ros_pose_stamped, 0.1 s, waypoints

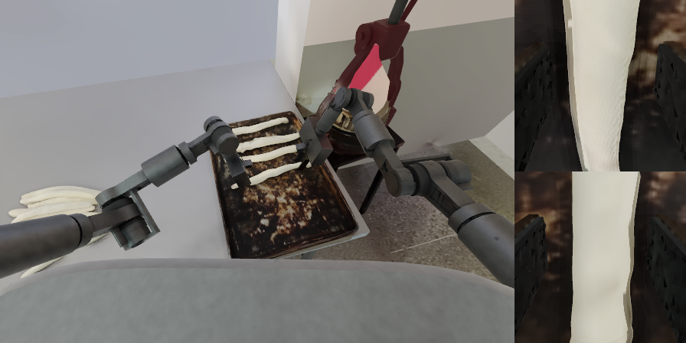R 628 -156 93, -6 29 -96, 99 17 -1, 40. L 554 65 81, 9 -20 -97, -93 -38 -1, 39. Base. Camera 63 -2 808, 59 2 -81, 1 -100 -1
right_pose: {position: {x: 0.6281, y: -0.1560, z: 0.0933}, orientation: {x: -0.637, y: -0.756, z: -0.092, w: 0.115}}
right_gripper: {position: 0.0403}
left_pose: {position: {x: 0.5535, y: 0.0645, z: 0.0809}, orientation: {x: 0.825, y: -0.554, z: 0.096, w: 0.059}}
left_gripper: {position: 0.0394}
base: {forward: 0.0000, left: 0.0000, turn_left: 0.000}

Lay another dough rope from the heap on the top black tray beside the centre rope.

right_pose: {position: {x: 0.6281, y: -0.1560, z: 0.1133}, orientation: {x: -0.637, y: -0.756, z: -0.095, w: 0.117}}
left_pose: {position: {x: 0.5535, y: 0.0695, z: 0.0959}, orientation: {x: 0.826, y: -0.553, z: 0.096, w: 0.059}}
left_gripper: {position: 0.0391}
base: {forward: -0.0002, left: 0.0004, turn_left: 0.000}
